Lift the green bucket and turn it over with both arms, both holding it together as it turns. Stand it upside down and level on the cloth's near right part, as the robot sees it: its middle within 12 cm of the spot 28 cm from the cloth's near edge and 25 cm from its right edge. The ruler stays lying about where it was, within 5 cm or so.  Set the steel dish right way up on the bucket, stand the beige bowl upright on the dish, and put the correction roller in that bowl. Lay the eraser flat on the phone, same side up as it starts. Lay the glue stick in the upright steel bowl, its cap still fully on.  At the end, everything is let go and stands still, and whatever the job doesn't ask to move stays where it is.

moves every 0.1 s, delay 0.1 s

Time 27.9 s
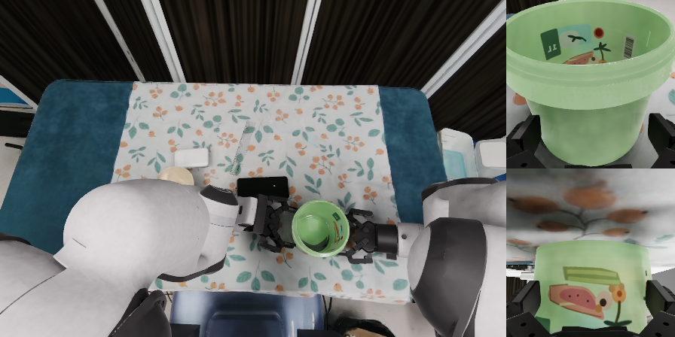C569 R556700278409540514485501401085e565568245 L532695280590542486484502401085e459563239

R475494503 L528513498
R476489502 L527508496498502501500
R478484502 L525502495498503500500
R478472502498501504500 L526490495495503496500
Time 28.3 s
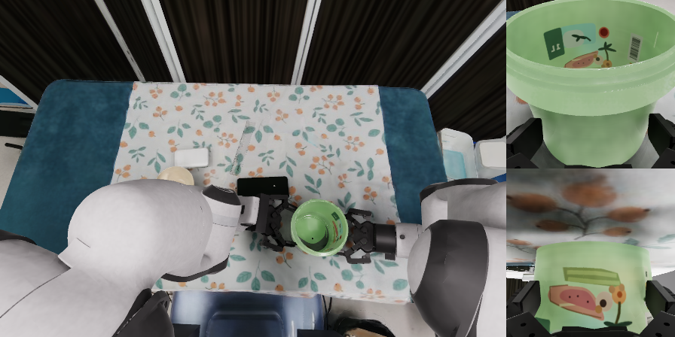C569 R555700278410541515484501401085e565567244 L533696281590542487485502401085e459563239

R477461502497501509500 L526479495493503493500
R476451501492501516500 L526469493486503488500
R475443499488501522500 L526461491481503484500
R475441498486501526500 L525461489477503483500
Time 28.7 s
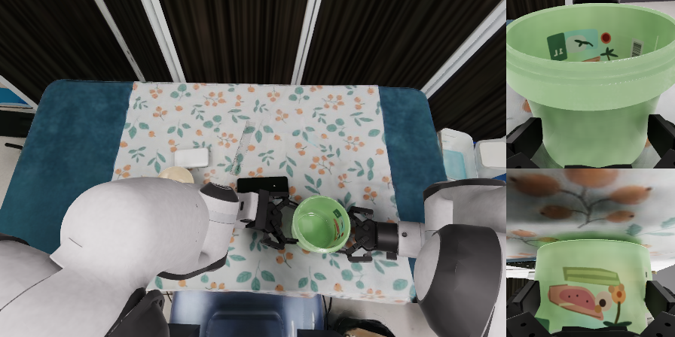C569 R556696279409538516481496402085e566565242 L534691283592537487487497401085e458562239

R476442499485500528500 L524465489475503483500
R477447500484500527500 L524472488474503485500
R478452501484500527500 L524477488474503485500
R480460502483500525500 L525483488474502486500
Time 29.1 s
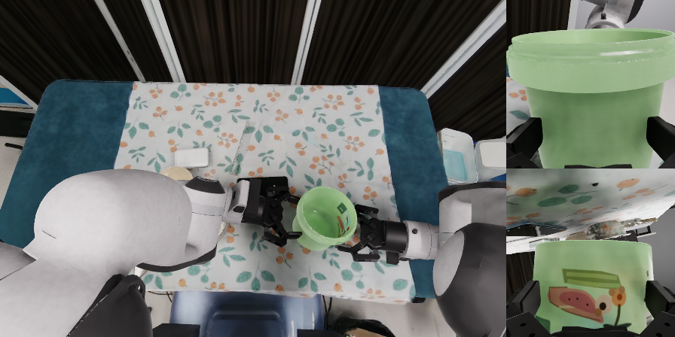C569 R554684279404519518478477405085e570565242 L535678284598517486490478403085e454562240

R481466503482501524500 L526488488473501487500
R484475506479501521500 L528496489472501489500
R485482508477501519500 L529503491471500492500
R486487511475500516500 L528507493471501496500
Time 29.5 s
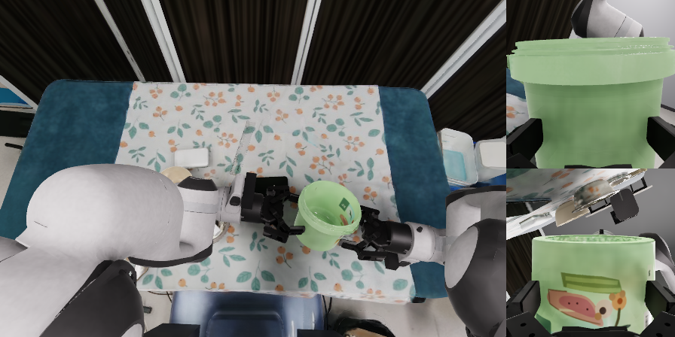C569 R554676279402503521480453414085e574567242 L536671285599501488490454412085e452563243

R486490514474500513500 L528508495471503498500
R486492515474499511500 L529508497471504500500
R487492517473499510500 L530507499471505501500
R489493518473499509500 L531507499471505501500
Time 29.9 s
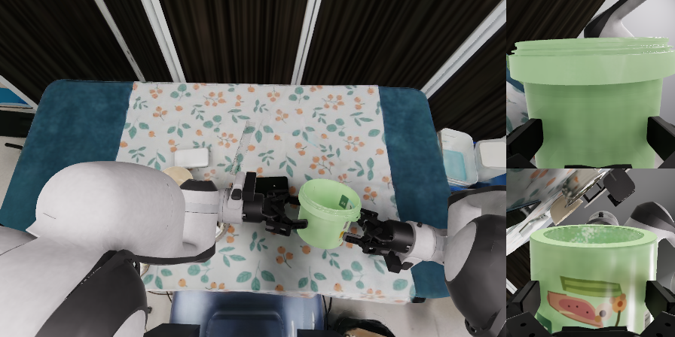C569 R555675281402500522484433427085e575568243 L537672287600499491493434426085e451565244

R489495519473499509500 L531507500471505502500
R490496519473499509500 L532507500471505502500
R491497520473499509500 L532507500471505502500
R491498520473499508500 L533507500471505502500
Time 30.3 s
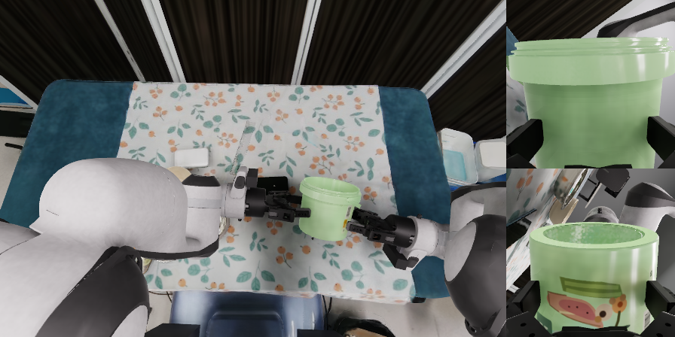C569 R556674284403500523488415449085e575568243 L538672291600500492496415447085e451566245

R492498521473499508500 L533507500471505502500
R492499522472499508500 L533507500470505501500
R493499522472499508500 L534506500470505501500
R493500522472499508500 L534506500470506501500
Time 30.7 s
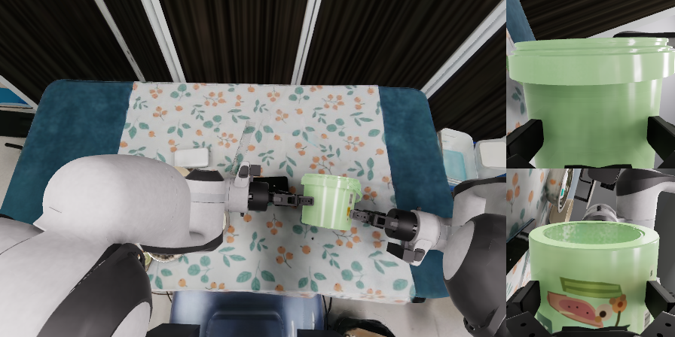C569 R558673288403501523493404474085e575569244 L540672295600501493500404472085e452567246

R493501523473499508500 L534505501471506501500
R493501523473499508500 L534505501471506501500
R493502523473499507500 L534505500471506501500
R493503522472499507500 L534505500471506502500
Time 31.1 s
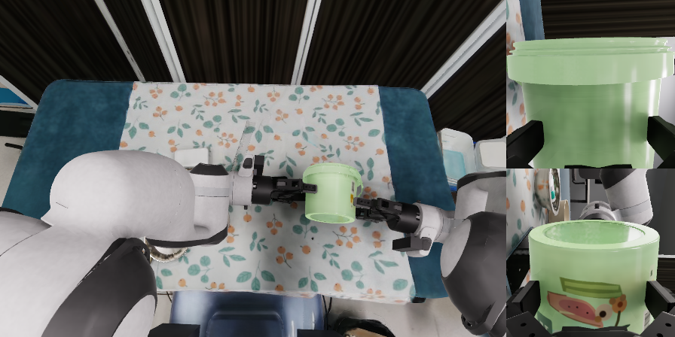C569 R560673293403502523499400501085e575569245 L542672300600502494502400500085e452568247

R493503522472499507500 L534504500471506502500
R493503522472499507500 L533504500471506502500
R493503521473499507500 L533504500471507501500
R492504520473499507500 L533504499472507501500
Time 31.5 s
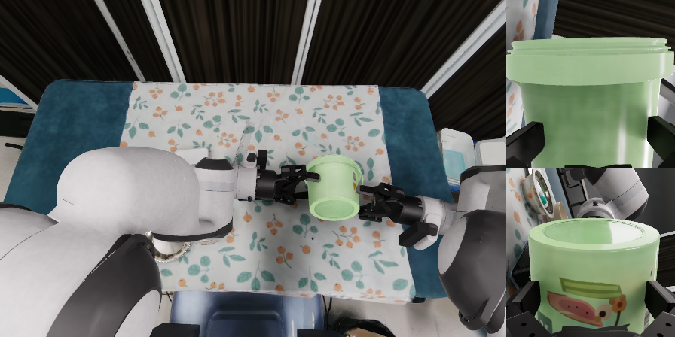C569 R562672297403503523504404529085e575570246 L545673304600504494505404529085e453570249

R492505520472499507500 L532504499472507501500
R492505519472498507500 L531504499472507502500
R492506519472498507500 L530504498472507502500
R493506518472498506500 L530505498472508502500
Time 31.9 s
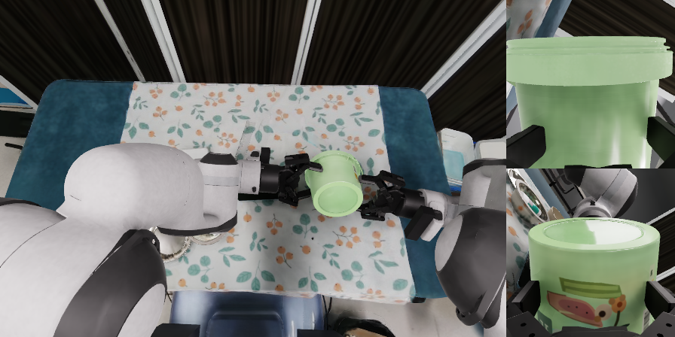C569 R564672301403504523509416553085e575572246 L547673308600505494507416554085e453571250

R492507518472499506500 L530505498472507502500
R492510517472500505500 L529507497472506503500
R492512516472501504500 L528509497473504505500
R492515515473501502500 L528512496474503508500
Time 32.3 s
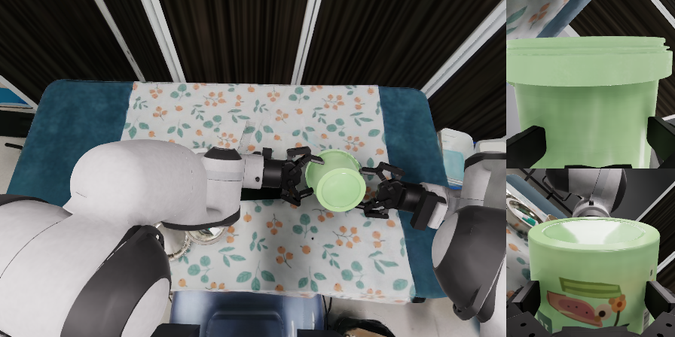C569 R566672305403505522514437576085e575573248 L549674311600507494509437577085e454573251

R492517514473502500500 L527514495475502510500
R491518513474502498500 L526515495476501512500
R490518511474502497500 L525516494477501514500
R488517510475502497500 L523515494477501515500
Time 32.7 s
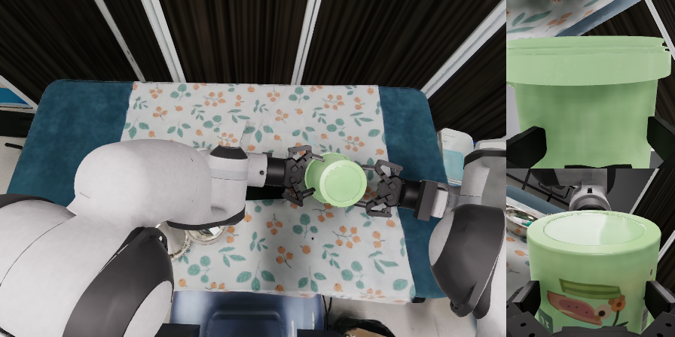C569 R567676307403511523516456588085e575574248 L550677313599515495511456589085e455573251

R487514508476501497500 L522513493479502515500
R486509506482500498500 L522509491483503512500
R486507505481499498500 L522508490483503512500
R486507503479499498500 L522510489481503513500
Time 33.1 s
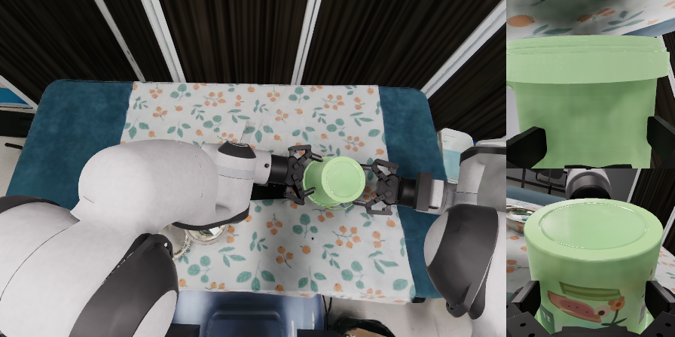C569 R568680309405519524519476595085e574574249 L550681314596526495512476596085e456572250

R485506502483498498500 L522509489485504511500
R485504501486497498500 L522509488488505509500
R485503500488496499500 L522509487490505508500
R484502499491495499500 L522508486492505506500
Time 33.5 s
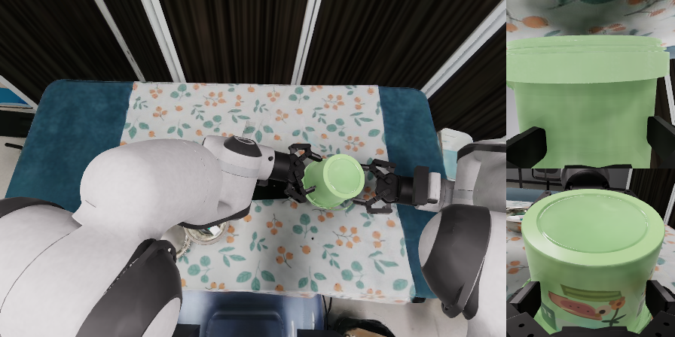C569 R569683310406524523521490597085e573574249 L550682315594534492512490599085e458572249

R484500499494495500500 L522507486495506504500
R484499499496495500500 L522506486496506503500
R484498498497495500500 L522506485497506502500
R485498498497495500500 L522506485497506502500
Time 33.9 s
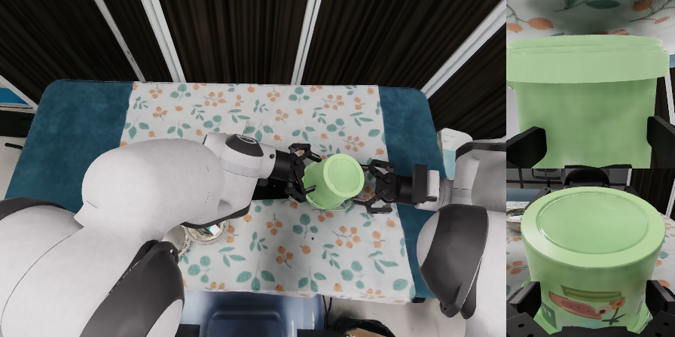C569 R569683310406525522521494598085e572574249 L550683315593536491512494599085e458572249

R485498498497495500500 L522506485498506502500
R485498499497495500500 L522506485498506502500
R484498499497495500500 L522506486498506502500
R484506499497495500500 L522513486498506502500
R484514499497495500500 L522520486498506502500
R485518499497495500500 L522523486498506502500
R484520499497495500500 L522526486498506501500
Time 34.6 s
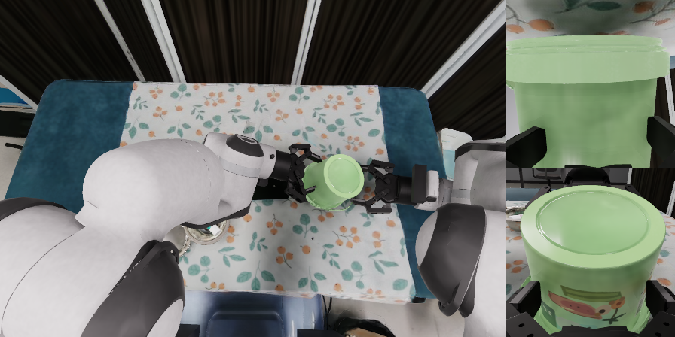C569 R569685310406525522521495598085e572575250 L550683315593537491512495599085e458572249

R484519501498495500500 L522526487498506501500
R485516502500496500500 L522525489499506501500
R492509502501496501500 L516518491499506500500
R500504500501497501500 L510515492500506500500
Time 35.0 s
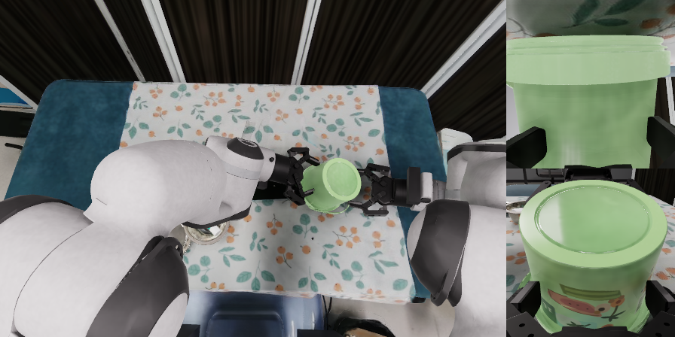C569 R568689309406526520520497598085e572578252 L549687314592538490512496599085e459574250

R507503499501497500500 L504513493500506500500
R513502498501497500500 L497512494500506500500
R524494495502496499500 L484505496501506501500
R533485492504496499500 L472498497501506501500
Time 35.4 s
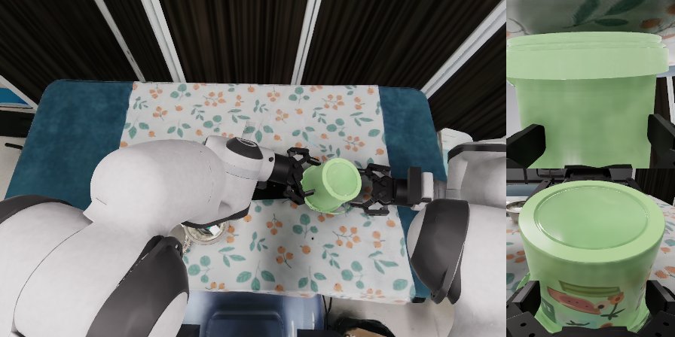C569 R569690309405526520519497598085e573578252 L549687314592537490513496599085e458573250

R541477490505496498500 L461490499502505502500
R535480490505497498500e511496495 L466489498502504502500
R529480489508495495500e505492493 L462489491506506505500
R522480488512494493500 L459492484509508507500
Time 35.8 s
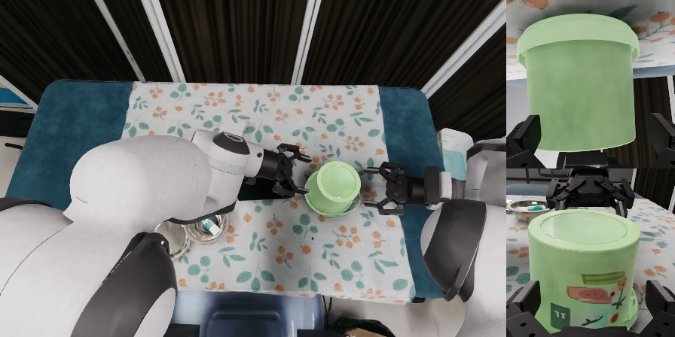C569 R578685309405526520518492598085e577578251 L541685316592538489514495599085e455571249

R516482488513492492500 L460495480511509509500
R513480488515492491500 L455497478513509510500
R511478488517491490500 L452499477515510512500
R510479489515492491500 L457500479514509511500
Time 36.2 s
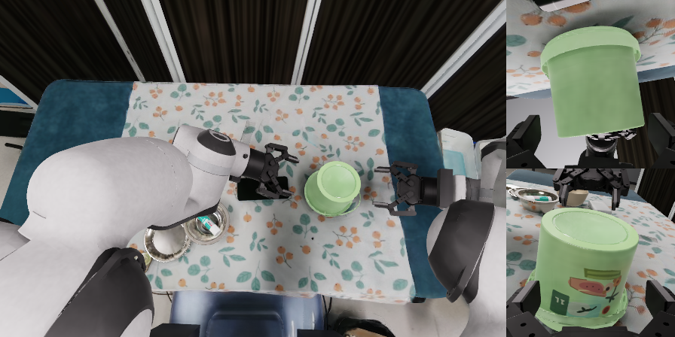C569 R583682307406529519512478597085e577577250 L530682313588546488521486597085e452565244

R510480489515493490500 L456500479514510512500
R510481488516493489500 L454500479515511513500
R509484488514493490500 L459501482513510511500
R508483486515493489500 L457500482513510512482
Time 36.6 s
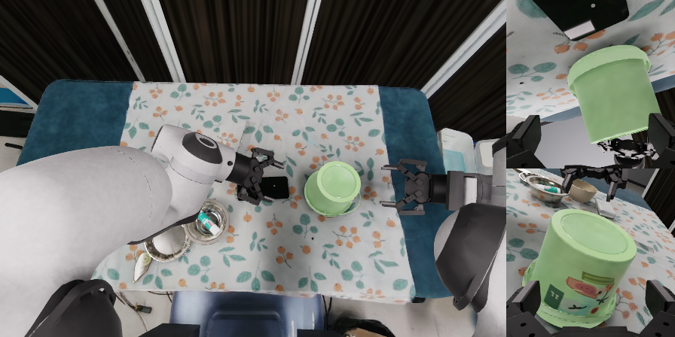C569 R586678307407533517504463593085e577574248 L517681308582557488530476592085e449558237

R508483485516493489500 L455501481514511512482
R507484485514493490500 L460501483512511511482
R507483485515493490500 L458501482513512511500
R508482484516492490500 L455500481513513512500
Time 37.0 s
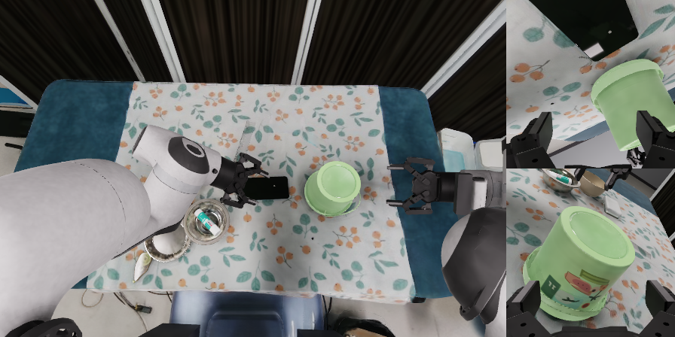C569 R589675306409538516494449586085e576570245 L506681304574566489540468586067e447553230

R507484485514493490500 L459501484512512511500
R508483484515493490500 L457500483511512512500
R508482484516492490500 L455500482512513512500
R507484484514493491500 L460500484511512511500
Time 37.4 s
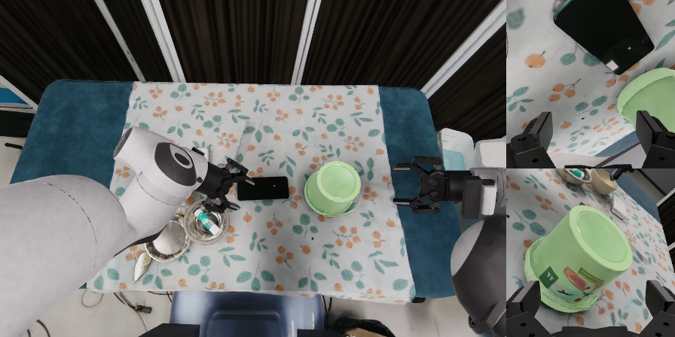C569 R592671305411543516482436575085e576567242 L493681299564576490554464576067e444549223

R507483484515492490500 L457500484511513511500
R508483484516491490500 L454500483511514512500
R506484485514492490500 L459501485509513511500
R507483485514491490500 L457501485510514511500
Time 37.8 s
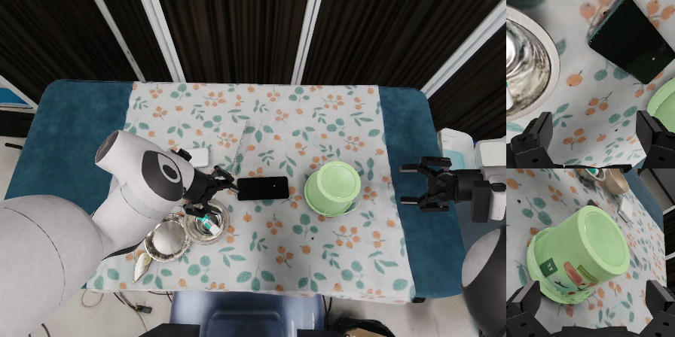C569 R594668304413547515473429565085e575564239 L483681296556582492564463567067e441547218

R507483484515491490500 L455501484510515512500
R506485484514492491500 L460501486509514511500
R507484484515491491500 L458502485508514511500
R508483483516490490500 L456502485509515512500
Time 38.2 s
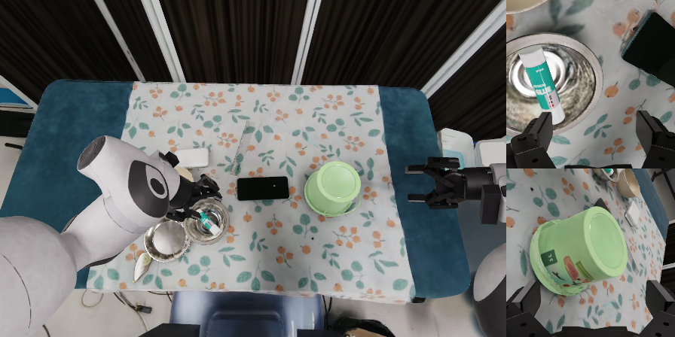C569 R596665303416551515462423551085e575561235 L471682292546589493576465555067e439545212

R507485484513491491500 L462502487507514511500
R508484484514490490500 L460503486507515511500
R508483484515489490500 L457504486507516512500
R507485484513491491500 L463504489507513510500
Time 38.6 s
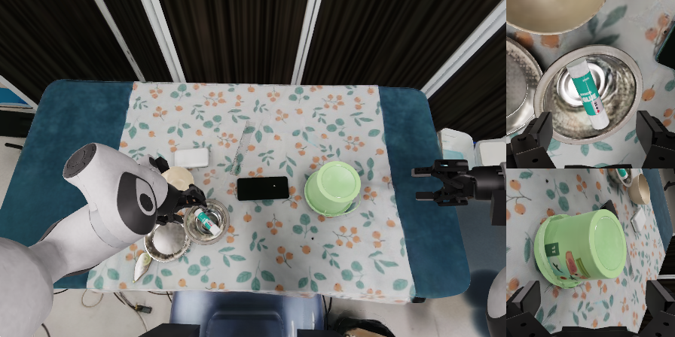C569 R599662302418556514452420536085e574558232 L460683288535594494586471543067e437544207

R507484484514490491500 L461505488507514510500
R508483483515488490500 L458506486506516511500
R507486484513490491500 L465504489505513510500
R508484484514489491500 L462505488505514510500
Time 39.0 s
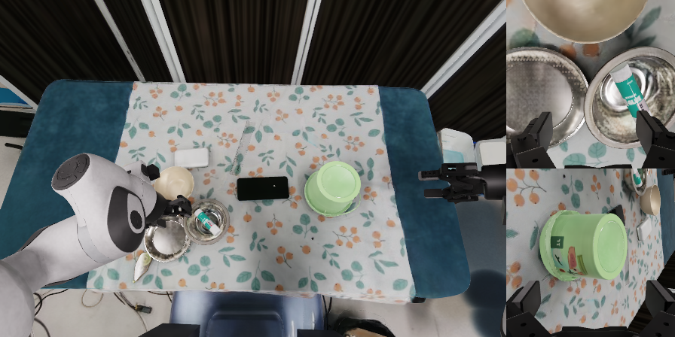C569 R601658300421560513443420520085e574555228 L449686284524597496593478530067e435543204

R508484484515488490500 L461506489505515511500
R506487484512490492500 L468504491504513509500
R506486485512490492500 L469504491503512508500
R506486484512490492500 L472504492503512508500
